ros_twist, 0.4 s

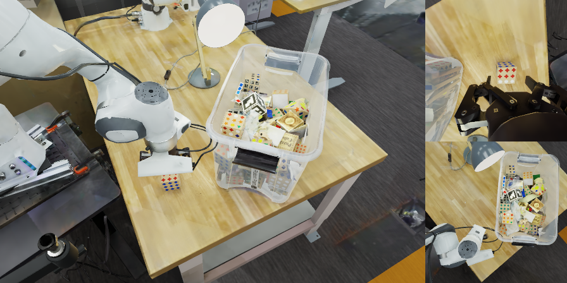R 320 -375 84, 3 5 -100, -80 60 1, 88. Camera 93 -826 831, 42 46 -78, 74 -68 0

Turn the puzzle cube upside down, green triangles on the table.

twist: {linear: {x: -0.001, y: 0.003, z: 0.006}, angular: {x: 0.54, y: -0.37, z: -0.01}}
gripper: {position: 0.088}
